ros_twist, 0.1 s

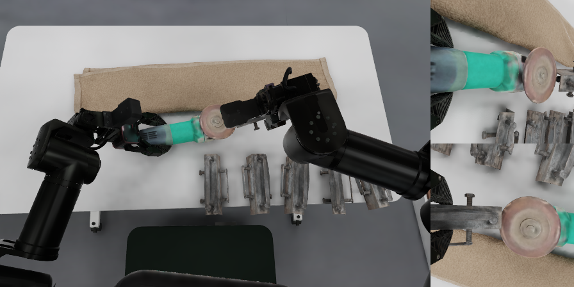R 477 -169 122, 27 -1 -96, 92 29 26, 34. L 446 92 22, 15 -71 -69, -98 -20 0, 59. Camera 152 -2 858, 31 -5 -95, -1 -100 4

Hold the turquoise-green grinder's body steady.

right_twist: {linear: {x: -0.007, y: 0.016, z: 0.031}, angular: {x: -0.40, y: -0.08, z: -0.04}}
right_gripper: {position: 0.000}
left_twist: {linear: {x: 0.000, y: 0.000, z: 0.000}, angular: {x: 0.00, y: 0.00, z: 0.00}}
left_gripper: {position: 0.018}
